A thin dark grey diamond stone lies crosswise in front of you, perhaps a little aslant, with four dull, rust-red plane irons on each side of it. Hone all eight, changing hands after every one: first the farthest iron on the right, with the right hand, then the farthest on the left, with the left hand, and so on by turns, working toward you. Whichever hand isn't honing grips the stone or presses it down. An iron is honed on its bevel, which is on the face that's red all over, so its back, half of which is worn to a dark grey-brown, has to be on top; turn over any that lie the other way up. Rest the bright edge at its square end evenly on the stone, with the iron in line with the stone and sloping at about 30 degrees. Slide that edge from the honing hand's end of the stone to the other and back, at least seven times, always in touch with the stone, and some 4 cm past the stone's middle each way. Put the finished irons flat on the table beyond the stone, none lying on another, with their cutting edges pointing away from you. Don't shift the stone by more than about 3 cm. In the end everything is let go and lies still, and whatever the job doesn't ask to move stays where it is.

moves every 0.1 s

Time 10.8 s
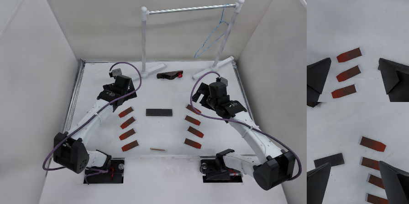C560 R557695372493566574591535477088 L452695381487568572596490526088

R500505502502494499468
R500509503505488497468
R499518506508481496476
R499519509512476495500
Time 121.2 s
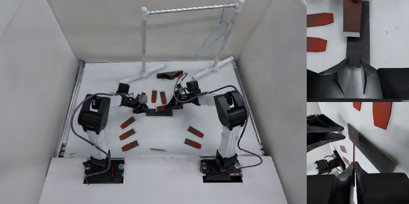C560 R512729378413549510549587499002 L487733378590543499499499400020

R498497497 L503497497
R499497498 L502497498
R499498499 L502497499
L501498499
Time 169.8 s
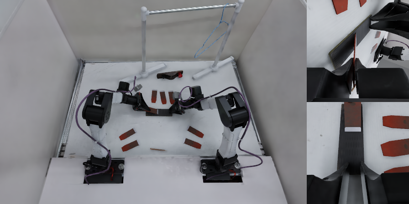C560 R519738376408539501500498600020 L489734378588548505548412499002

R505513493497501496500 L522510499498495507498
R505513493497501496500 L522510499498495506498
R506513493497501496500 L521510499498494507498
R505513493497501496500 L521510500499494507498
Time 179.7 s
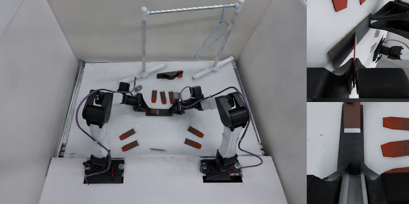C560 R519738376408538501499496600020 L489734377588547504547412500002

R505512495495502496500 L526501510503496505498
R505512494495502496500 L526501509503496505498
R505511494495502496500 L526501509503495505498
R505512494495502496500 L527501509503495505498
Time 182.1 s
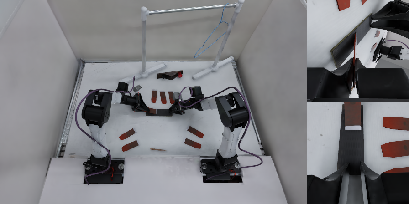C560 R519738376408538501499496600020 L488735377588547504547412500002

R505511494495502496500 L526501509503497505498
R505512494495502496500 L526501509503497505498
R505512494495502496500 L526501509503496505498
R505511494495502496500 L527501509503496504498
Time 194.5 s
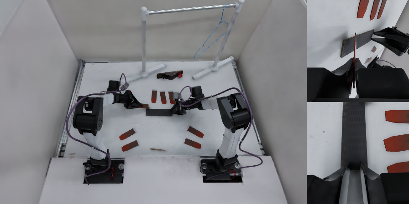C560 R521738375410544501501500600020 L476729383575561526555421526002

R502480497499504499536 L503487520490470510498
R504475496500507497536 L502486522490469510498
R513473488500511494527 L502484525492469510498
R520472483501513492500 L502480528493469510498
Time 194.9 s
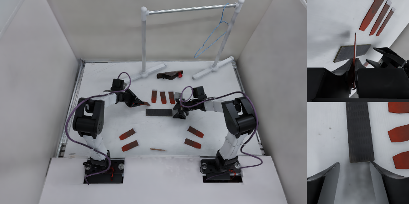C560 R525734370414551506509505599055 L477728387560572534554432549002

R525478478501515491500 L502479531494469510498
R528485477500516490500 L501479530494469510498
R519491487501512494500 L499482522496476507498
R520494487500512494500 L498487520495475508498
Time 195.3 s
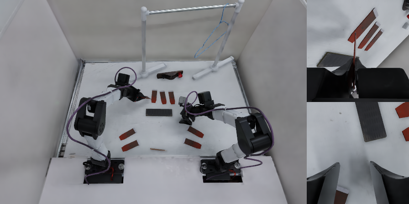C560 R533731360422561515523505597055 L478724394545579542547439564002

R521496486500513493500 L497491520493474508498
R516495489501510496500 L498493516495479507498
R519493489502511495500 L500495519495478508498
R521495489502513494500 L497501518493476509498
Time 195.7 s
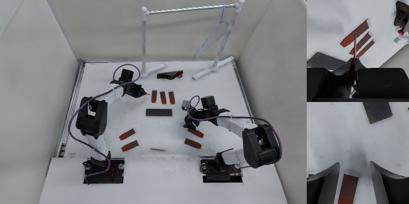C560 R540732353430569521533505594055 L479721399533584544538445575002

R527501481501515492500 L498502522491472511498
R528502480501515491500 L499501523492472510498
R520500489502512494500 L497502516493476509498
R516502494501510496500 L494504511494478508498
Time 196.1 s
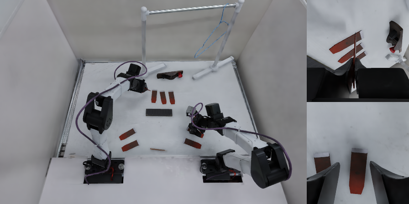C560 R549733345441576528545503589055 L481721405518589543526454585002

R513504496501508497500 L492506508494481508498
R511504496502507498500 L494505508495483508498
R508501499503506500500 L496504508497485507498
R505498502504505501500 L496503505497487507498
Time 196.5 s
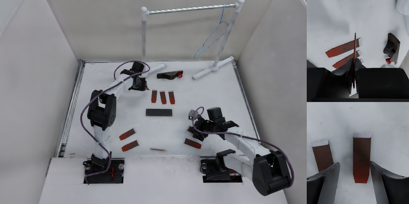C560 R554736340448580529551502586055 L481722408508592539517460590002

R501496507505504502500 L496502503499490506498
R499497508505502503500 L496501503499490506498
R497499509505501504500 L496502502499490506498
R497500509505500504500 L497503502499489506498
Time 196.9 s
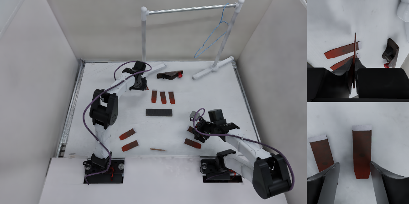C560 R556738338450582529554503584055 L481723408503593537512463592002

R497500509506500504500 L497504502499489506498
R496499511507499505500 L496505501499489506498
R494496514508499505500 L496503502500492505498
R493494515508498505500 L495500501501494505498
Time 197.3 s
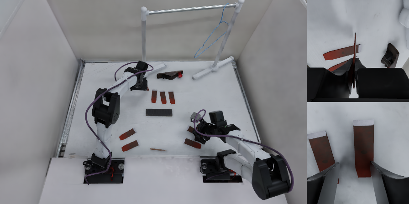C560 R557739337450582529555504583055 L481724409499594534507466594002

R493495515508498504500 L496499501502495504498
R493495515508498504500 L496498502502496504498
R493495515508498504500 L497497502502496504498
R493495515508498504500 L498498501502497503498
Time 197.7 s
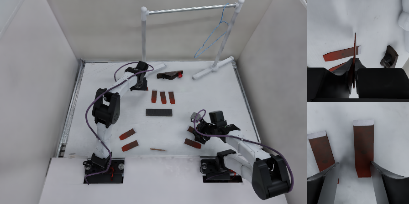C560 R557740337450582529555504583055 L480724409496594535505465594002

R493494515508498504500 L499498501501498503498
R493494515508498504500
R493495515508498503500
R494495515508498503500
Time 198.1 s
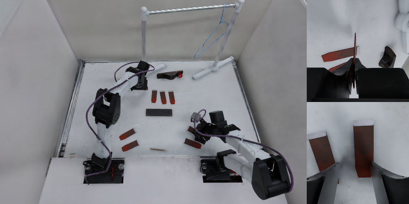C560 R557740337450582529555504583055 L480723409494593536504464593002

R494495515508498503500 L499502500
R493494515508498503500 L500502500
R493495515508498503500
R494495515508498503500
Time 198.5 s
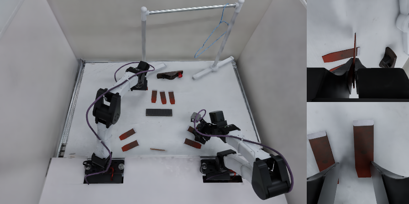C560 R557740337450582529555504583055 L480724409493593535504465593002

R494495515508498503500
R493494515508498503500
R493494515508498503500
R498496517508498503500 L500505500
R502497520508497503500 L500511500
R501499520508497503500 L500513500
R500499519509497502500 L500515499
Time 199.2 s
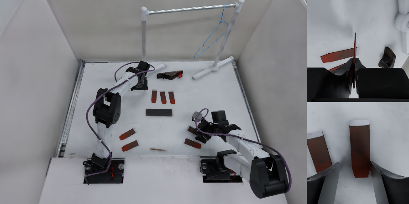C560 R558739338448580530555505583055 L480724410494593537504464593002

R496500516508497502500 L499515497500501499540
R497501516508497501500 L498514496499501500540
R497502516508498501500 L498512496499501500536
R497503516508497501500 L499509496499501500505
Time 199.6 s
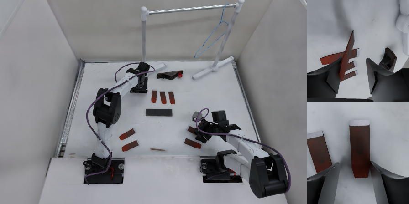C560 R558739338447580530555505583055 L480726410494593537504463593042

R497504516508498500500 L499512492
R497505516508497500500 L499515488
R497506516508498500500 L498516476
R497507516508498500500 L500510469
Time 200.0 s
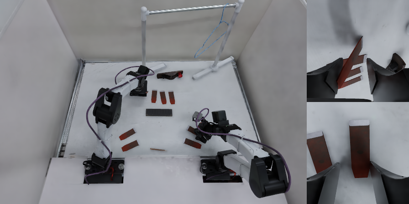C560 R558739338447580530555505583054 L479733405492594533505467594043

R497508516508498500500 L502503463
R498509516508498500500 L504492465505500497500
R498510516508498500494 L504485471507499496500
R498511516508498500495 L503485474507498496500
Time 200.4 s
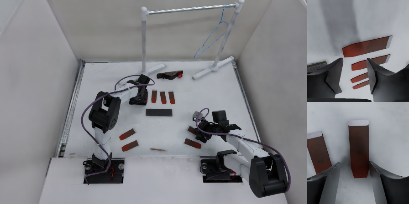C560 R558740339447579530555505583051 L479736393493595532507469595043

R497511515508498500493 L502484484508504495500
R498509512507497500500 L502483491510509493500
R498509511507497500460 L502478497512516491500
R496506511507497501460 L504473498513522488500
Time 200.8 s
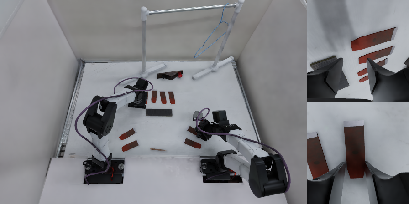C560 R559740340449579533556501583022 L479733389500593538512463592043

R496505506505496501464 L505470498514525487500
R495506502503496502492 L505469497515527486500
R493489500502496503500 L508470494515528487500
R493474500502497503500 L509472492514529487500
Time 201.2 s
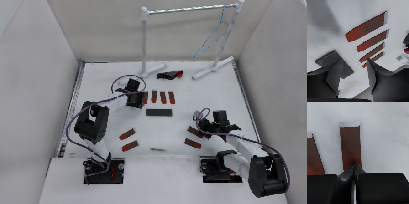C560 R560740341450579535556499583000 L478728388518587545526452584043

R493472500501497503500 L509476493512524489500
R489467504501497503500 L509476492512524489500
R485465511503497503500 L509475489513525488500
R474465515503494505500 L508473486514528487500
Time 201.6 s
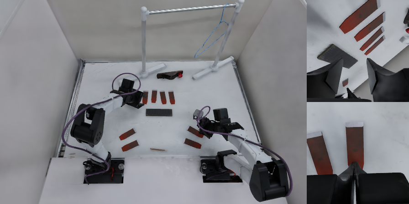C560 R559733340449580532554500584000 L479724387535582546536443574043

R466464520504492507500 L508471485515529486500
R470471520504494507500 L508475488513523488500
R466472522504492509500 L510475486513524488500
R461470525506491511500 L510476484513525488500
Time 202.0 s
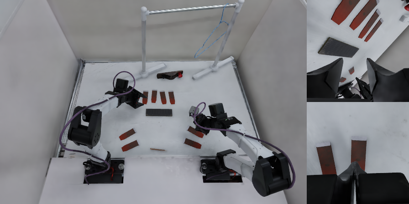C560 R552729343445579527547502588000 L479720385551574544544434561043

R463471525506491511500 L508478485512521489500
R458468528508490513500 L507476484513522489500
R455467530509489514500 L507475482514524488500
R459470527508490513500 L507476484512521489500
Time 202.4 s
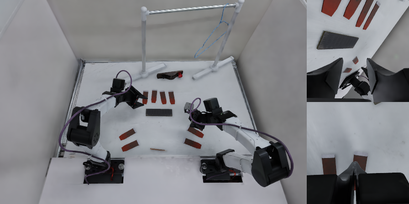C560 R544725347439576522539504592000 L480717382563567539548427548043

R455468529509488514500 L506476483513522488500
R453467530509487515500 L507475481514524487500
R458469526509489513500 L507477483513521488500
R454468528509487514500 L507476482513523488500
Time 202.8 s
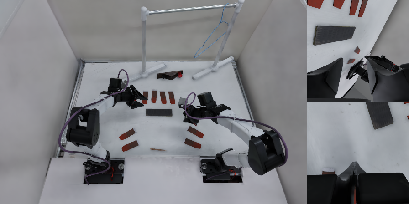C560 R535722352432571518531506595000 L481714380574559533548420535043

R452468527510486515500 L508476481513524487500
R457470525509488513500 L507478484511521488500
R454469527510486514500 L507478484511522487500
R454469525510486514500 L507479484511523487500
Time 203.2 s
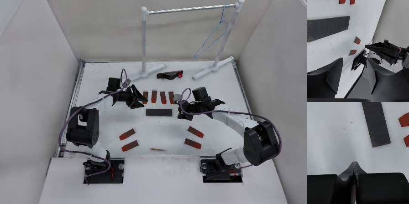C560 R527719357426567512522506597000 L482710376583550525546414520043

R457470524510487514500 L507481485510521488500
R458471522510487514500 L507482485509519489500
R462473519509488513500 L508484486507516490500
R463472519509488512500 L508484488506514491500
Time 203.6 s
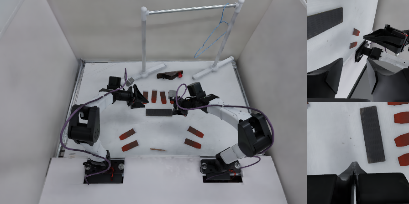C560 R519716362422562507513505599000 L484708374588544516543410508043

R465473518509489512500 L508486489505513491500
R469475514508490511500 L507486490505511492500
R472476512508491510500 L507488491504509493500
R474477511508491510500 L507488492503507493500
